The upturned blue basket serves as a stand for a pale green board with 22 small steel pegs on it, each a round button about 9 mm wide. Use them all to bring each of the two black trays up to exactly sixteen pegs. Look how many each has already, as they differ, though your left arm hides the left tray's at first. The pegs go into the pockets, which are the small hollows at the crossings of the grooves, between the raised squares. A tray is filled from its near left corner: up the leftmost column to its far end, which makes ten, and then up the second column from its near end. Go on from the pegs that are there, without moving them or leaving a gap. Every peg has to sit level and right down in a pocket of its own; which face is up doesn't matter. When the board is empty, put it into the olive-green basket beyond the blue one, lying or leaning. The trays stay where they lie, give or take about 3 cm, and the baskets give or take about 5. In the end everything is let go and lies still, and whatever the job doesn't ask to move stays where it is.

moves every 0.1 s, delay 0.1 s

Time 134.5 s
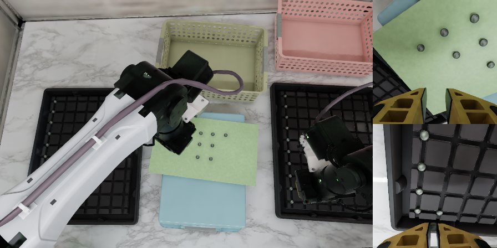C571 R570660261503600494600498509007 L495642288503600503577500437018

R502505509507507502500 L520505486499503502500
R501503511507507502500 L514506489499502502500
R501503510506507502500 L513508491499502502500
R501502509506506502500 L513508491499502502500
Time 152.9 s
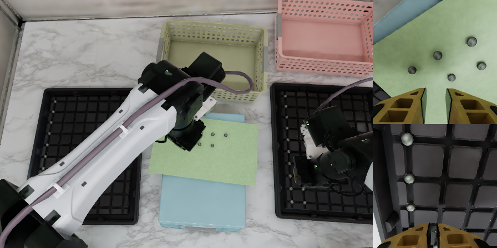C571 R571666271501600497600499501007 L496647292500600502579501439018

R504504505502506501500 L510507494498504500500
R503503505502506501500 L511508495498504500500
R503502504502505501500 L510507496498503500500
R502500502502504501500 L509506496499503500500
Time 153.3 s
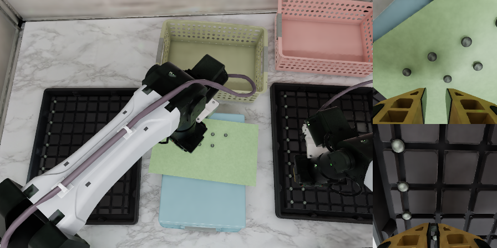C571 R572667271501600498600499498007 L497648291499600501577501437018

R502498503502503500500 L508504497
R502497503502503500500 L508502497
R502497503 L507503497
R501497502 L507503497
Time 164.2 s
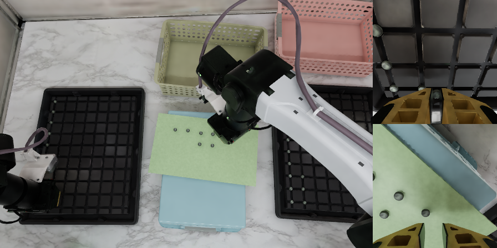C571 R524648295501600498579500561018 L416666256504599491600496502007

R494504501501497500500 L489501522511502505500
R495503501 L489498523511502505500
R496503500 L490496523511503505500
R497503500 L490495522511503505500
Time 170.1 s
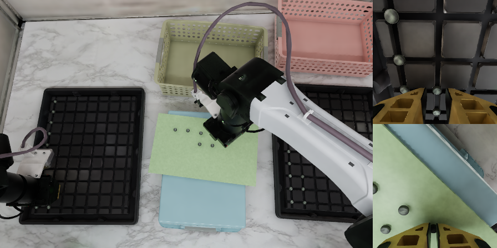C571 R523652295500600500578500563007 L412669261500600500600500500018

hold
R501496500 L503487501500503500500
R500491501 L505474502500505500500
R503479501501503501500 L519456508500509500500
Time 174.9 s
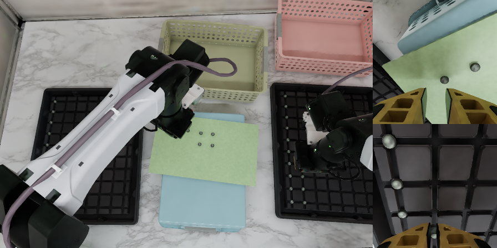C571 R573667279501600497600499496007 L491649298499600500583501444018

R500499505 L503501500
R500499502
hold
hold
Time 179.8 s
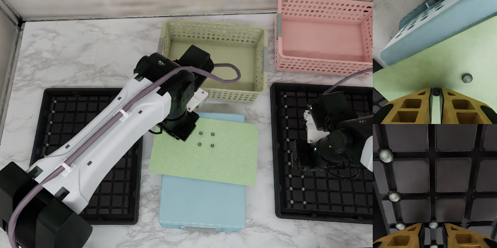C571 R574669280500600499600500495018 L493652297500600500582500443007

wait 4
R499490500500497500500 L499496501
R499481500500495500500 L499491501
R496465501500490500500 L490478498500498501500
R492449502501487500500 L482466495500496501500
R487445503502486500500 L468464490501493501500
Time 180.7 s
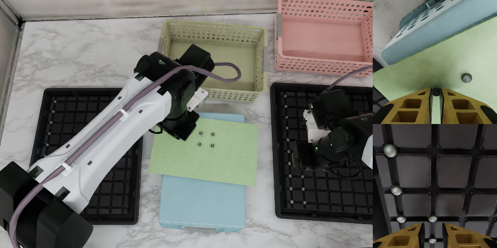C571 R573664281501600498600499501018 L492651297499600499583500443007

R484448499501486500500 L458464487502491500500
R483455494499486500500 L448464484503490499500
R480462493498487499500 L446468484503490499500
R477465495499488499500 L449474485503491499500
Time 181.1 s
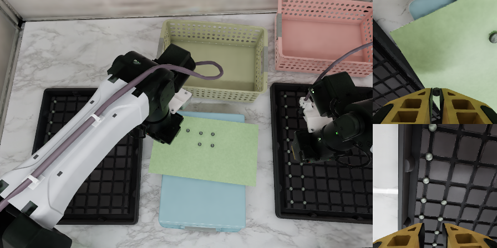C571 R568652283500600500599500514018 L480645292499600497587500451007

R473468496499488499500 L451480485503492499500
R472474497498489499500 L452485486504492499500
R471479498497489499500 L453486487505493499500
R471483498497490499500 L454486490506494498500
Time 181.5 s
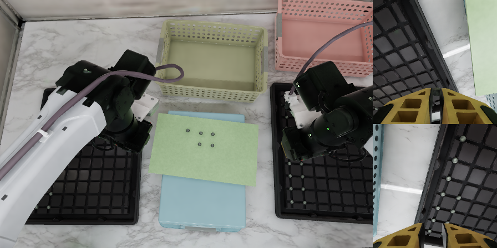C571 R558645284499600501596500527018 L465645285498600494592500462007

R469485499498490499500 L455488492507494498500
R468486500499490499500 L455490492507495499500
R467487501499490499500 L455492491507495499500
R479489499499494499500 L470491496507498499500
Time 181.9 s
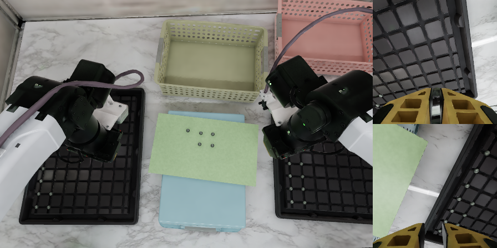C571 R547642285500600500593500538018 L451645281499600494596499472007

R479490500499494499500 L469493496507498499500
R477491500499493499500 L466496496507498500500
R468491502499491499500 L459500491506497500500
R465494502499490499500 L455502491507495500500
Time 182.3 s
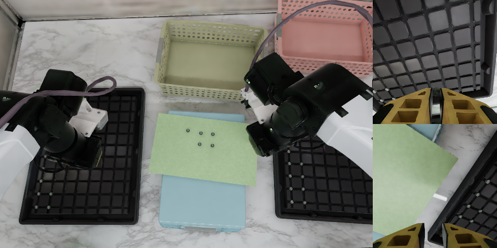C571 R539642287500600500589500545018 L441648277500600494598499478007

R467495502499490499500 L457504492507496500500
R469496502499490499500 L458507493507497501500
R469498502500489499500 L461511495507497501500
R469500502500489499500 L462514495508497502500
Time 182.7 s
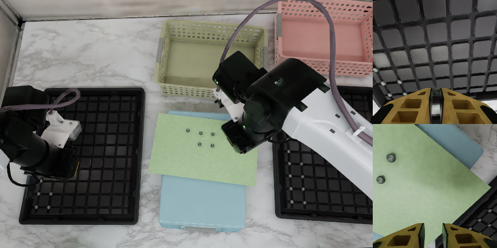C571 R528643289500600500585500553018 L428653272501600493599498488007

R471502501500489499500 L465514497508498502500
R479500500499492499500 L473507501508500503500
R484501499500492499500 L478506505508500503500
R487502498500492499500 L482506506508499503500
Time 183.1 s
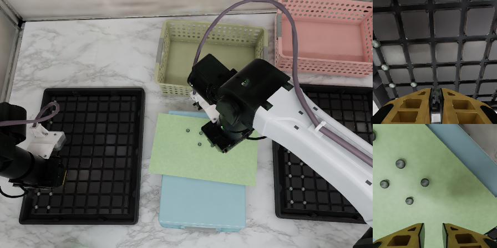C571 R520645290500600500580500560018 L420660269502600494600497494007

R488503497500492499500 L483508503507498503500
R487503498500492499500 L483507503506498503500
R487501500501493500500 L485505504505499503500
R488499502502494501500 L486503505505500503500
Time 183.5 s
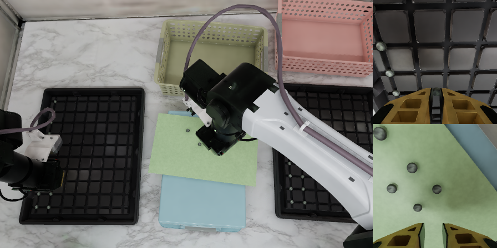C571 R518648289502600498576500565018 L417664268502600497600498498007

R490497502502496501500 L489501504504500503500
R491497502502496501500 L490502502503500502500
R490499502502496501500 L490503502503500502500
R490501501502496501500 L490505501
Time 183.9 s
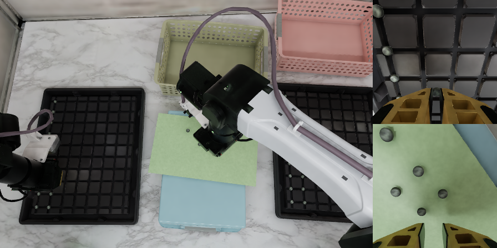C571 R518649288502600497574500567018 L416665269501600498600499500007

R490501501502496502500 L490505501502500502500
R491500501502496501500 L491502502502500502500
R493500500502497501500 L492499503502501502500
R494500499 L493497502502501502500
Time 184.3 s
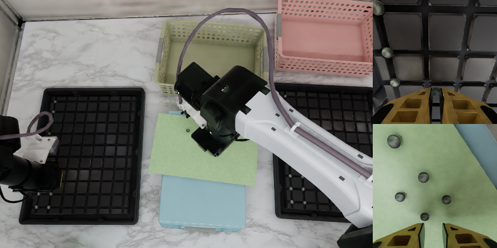C571 R516649289501600498572500569018 L415667268501600498600499501007

R495500499 L493497502502501502500
R496500499 L493497502502501502500
R497500499 L493497501502501502500
L494497501
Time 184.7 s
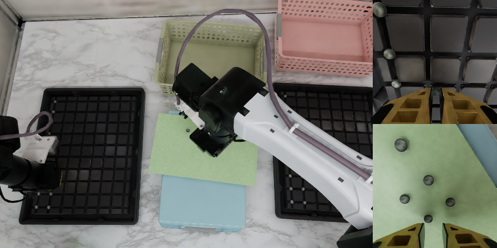C571 R515649289500600499571500570018 L414667269501600499600499501007

L496497501
L498497501
L499497501
L499497501
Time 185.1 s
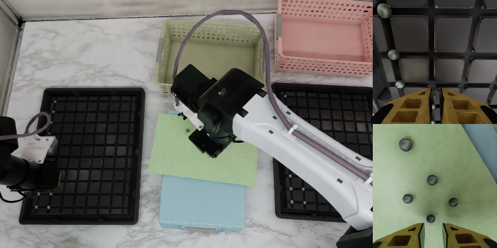C571 R515650288500600499571500570018 L414667269501600499600499500007

L499497501
L499497501
L499498501
hold
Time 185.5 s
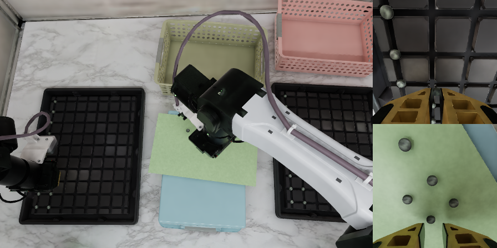C571 R515650288501600499571500570018 L414667269501600500600499500007

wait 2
R499500500 L499501500
R499502500 L499502500
R498503500 L499503500
R499505499 L499504500
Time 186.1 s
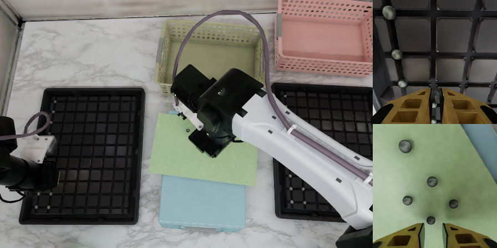C571 R514650289500600499571500570018 L413667269500600500600500500007

R499506498 L498505499
R500507498 L498506498
R502508497 L499506498
R503509497 L499506498
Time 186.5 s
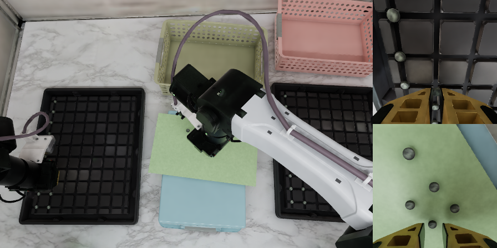C571 R513650289499600501571500571018 L413667269500600501600500500007

R503508496 L500505498
R504508495498500498500 L500505498
R504507495498500498500 L500505497
R504507495498501498500 L500505497
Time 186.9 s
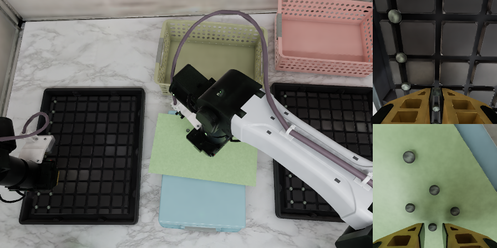C571 R513650290498600501571500571018 L413667269500600502600500500007

R504507495498501498500 L500504497
R504506496 L501504498
R502503498 L501503499
L501503499
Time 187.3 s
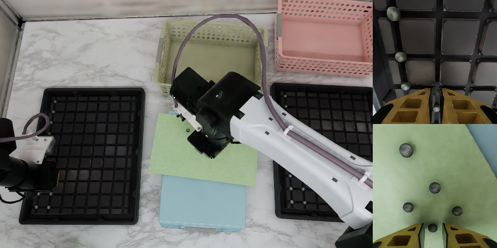C571 R514652288500600499571500571018 L413668269500600501600500500007

hold
hold
hold
hold
R500500500500500500495 L500500500500500500514
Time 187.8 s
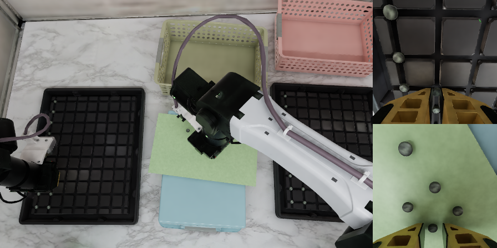C571 R514652288500600499571500570018 L413668269500600500600500500007

R500500500500500500495 L500500500500500500511
R500500500500500500493 L500500500500500500506
R500500500500500500494
R500500500500500500495
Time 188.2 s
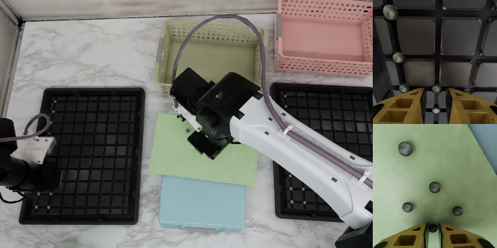C571 R514652288500600499571500570007 L413668269500600500600500500018

R500500500500500500495
R500500500500500500495
R500500500500500500495
R500500500500500500506
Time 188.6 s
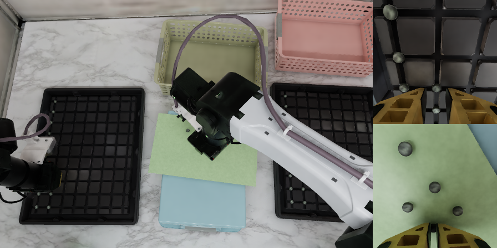C571 R514652288500600499571500570007 L413668269500600500600500500018

hold
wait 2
R500496500 L503487500500503500500
R500491500 L505475501500505500500
R506479500500503500500 L520458504500509500500
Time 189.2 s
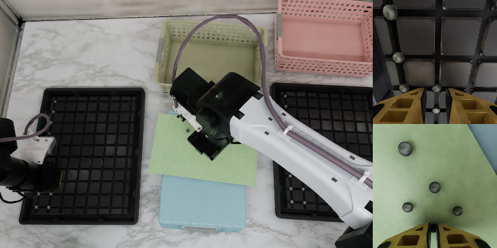C571 R514652288500600499571500570007 L413668268500600499600500499018

R511468500500506500500 L533442507501513500500
R522467499500509500500 L543443507501513500500
R531470498500511500500 L543453500499509500500
R540471497500513500500 L542465494496506499500
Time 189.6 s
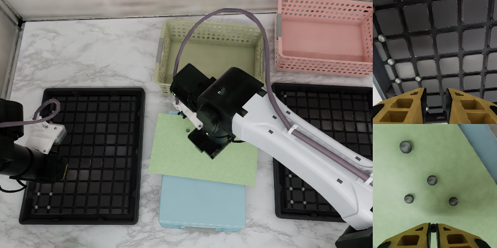C571 R516649289501600498575500567007 L424654275499600504598501481018

R534472496500510501500 L529475492496502499500
R534474495501510501500 L529476495498501500500
R535479494501510501500 L533477498498502500500
R540482493501511500500 L542475501499504500500
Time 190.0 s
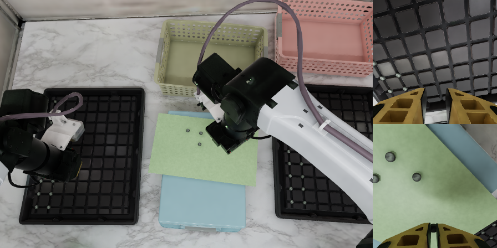C571 R526645289502600497581500558007 L434649275500600501596501474018

R532481497502509501500 L531479501
R530481499503509502500 L529484500498501500500
R531484498503509502500 L532486500497501500500
R537486497503511502500 L541484502497504500500
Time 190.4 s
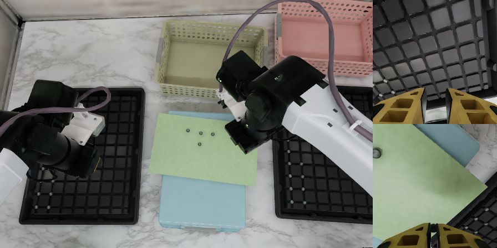C571 R536644288503600496586500550007 L445645277500600502594501467018

R529485500504509503500 L532486502
R527486502505509503500 L530487501498502500500
R527488502505509503500 L532488500498502500500
R533491500504510502500 L542487502498504500500
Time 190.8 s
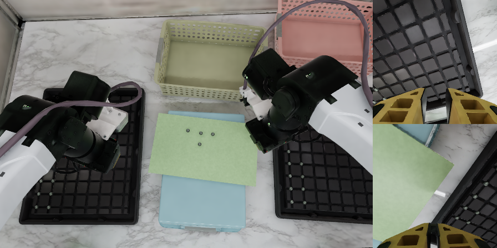C571 R545645288502600495591500542007 L457643280500600502592500460018

R527489501504508502500 L532488501498503500500
R526491502505508502500 L531490501498502500500
R527494501506508503500 L532490501498502500500
R532497500505510502500 L542490503498505500500
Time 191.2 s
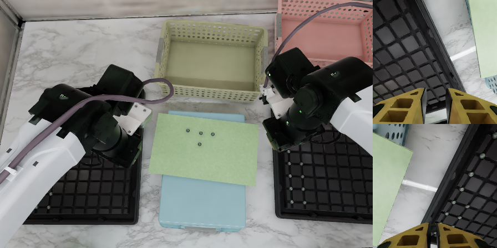C571 R554646288502600494594500533007 L468642282500600502588500453018

R526494502505508502500 L533491501498503500500
R522497504506507502500 L531493500498503501500
R521503502506507502500 L532494500497503501500
R525508500505509502500 L541494503498505501500
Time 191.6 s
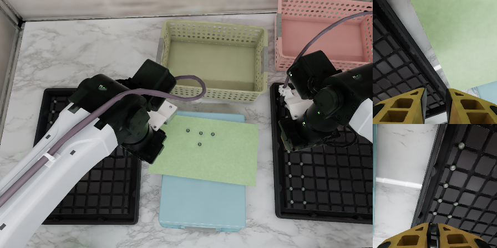C571 R562650287502600494597500524007 L480641285501600502585500447018

R521503503506508502500 L531495501498504501500
R516506506507508502500 L529497500497503501500
R513510506507508502500 L530498500497504501500
R513514505507509501500 L537499503498505501500
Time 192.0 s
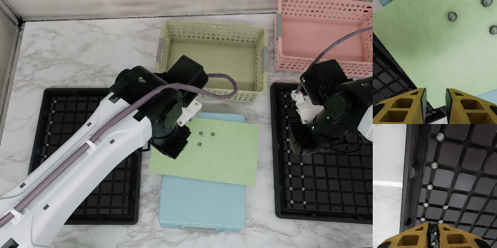C571 R568656286502600493599499516007 L491642288501600502581501441018

R512509506506509501500 L531500499498504501500
R509507508507509501500 L523503496497504501500
R507506509507509501500 L517503495497503501500
R506508507506509501500 L516504496497504501500
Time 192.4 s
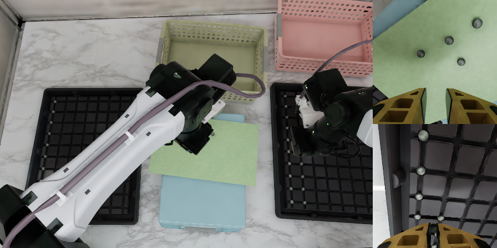C571 R571662286501600495600499507007 L500644290501600502577501436018

R506506506505508501500 L516504495497504501500
R505504506504507501500 L514503494497504501500
R505503505504506501500 L511501494498504501500
R504501504503504501500 L507499494498503500500
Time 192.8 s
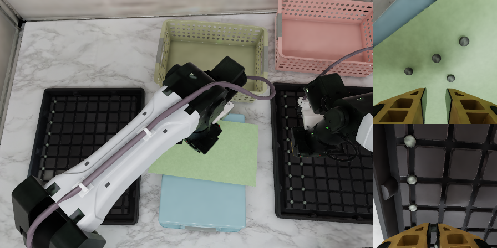C571 R572665287501600497600499501007 L505647291500600502575501434018

R504502503502504501500 L506500493498503500500
R504502503502504501500 L506502494498504500500
R505503503501505500500 L507504493498504500500
R505505501501505500500 L508506493498504500500
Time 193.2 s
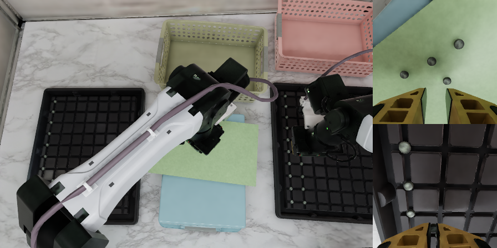C571 R572666288500600498600500499007 L505648290500600501574501432018

R504503502501504500500 L507506494498503500500
R504501501501503501500 L506505495498503500500
R503499502 L505505496
R503499501 L505504496
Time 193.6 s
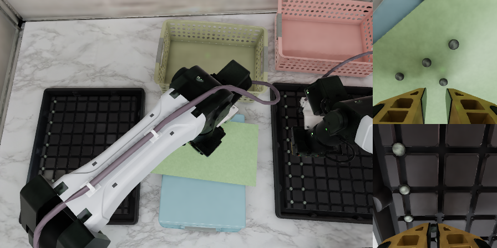C571 R573667288500600499600500496007 L506648290500600501572501431018

R503499501 L505503496
R503499500 L505503496
R502499500 L505503496
L504502497
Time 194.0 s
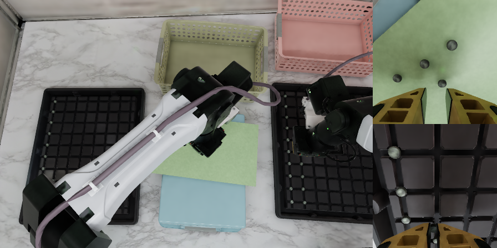C571 R573667288500600499600500495007 L506649289499600500572501430018

L503500499
R499498500
hold
hold
L501498500
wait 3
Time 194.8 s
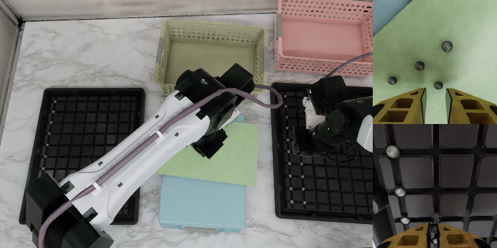C571 R573667288500600499600500495007 L507649289499600500571500430018

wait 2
R501500500 L500500500
R501501500 L500502500
R501502501 L500503500
R501502502 L500505499
R501502503 L499506498
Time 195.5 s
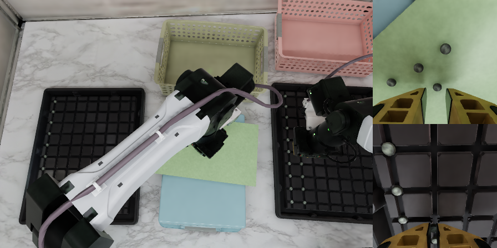C571 R574668288500600498600500495007 L507649289500600501571500430018

R501502502 L498507497
R501502502 L497507496
R501502502 L498506497
R500502502 L498505497
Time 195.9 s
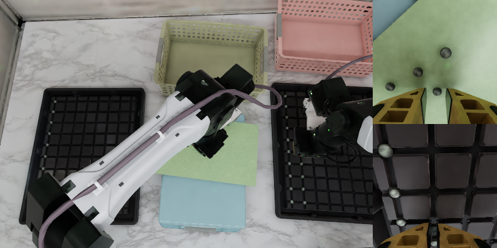C571 R574668288500600499600500494007 L507651289500600500571500430018

R500502502 L498504497
R500502501 L497504496
L497504496
L497503496
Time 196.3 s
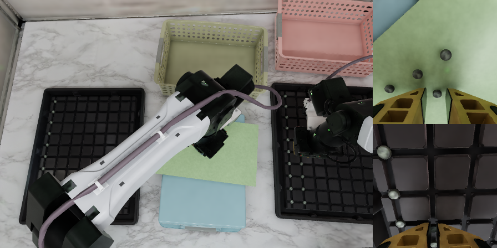C571 R574668288500600499600500494007 L507652289500600500571500430018

L498501497
L498501497
L498501497
L498501497
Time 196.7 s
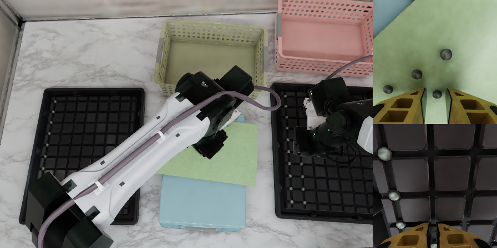C571 R574668288500600499600500494007 L507652289500600501571500430018

L498501497
L498501497
L498501497
L498501497
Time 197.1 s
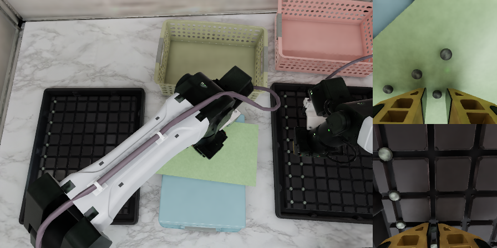C571 R574668288500600499600500495007 L507652289501600501571500430018

L498501498
L498501498
L498501498
L498501498
R500500500500500499514 L498501498499500501495
R500500500500500499511 L498501498499500501495
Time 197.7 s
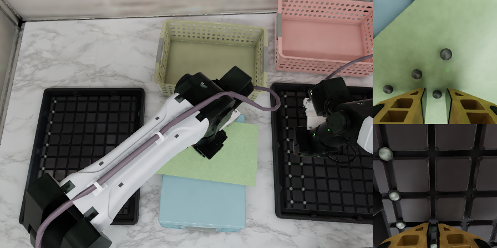C571 R574668288500600499600500495011 L508652289501600501571500430016

R500500500500500499506 L498500498499500501493
L497501499499499501494
L497501499500499501495
L497500500500499501495
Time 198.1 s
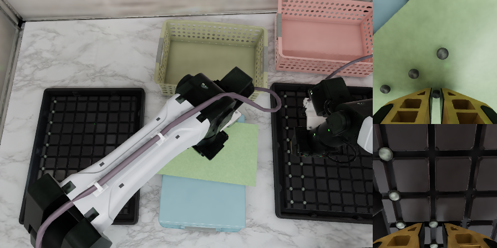C571 R574668288500600499600500495018 L508652289501600501571500429007

L497501500500499501495
L497501500500499501495
L497501500500499502506
L497500500
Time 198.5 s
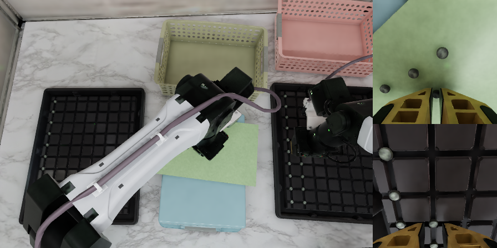C571 R574669288500600499600500495018 L508652289501600501571500429007

L497500500
L498500500
L498500500
hold
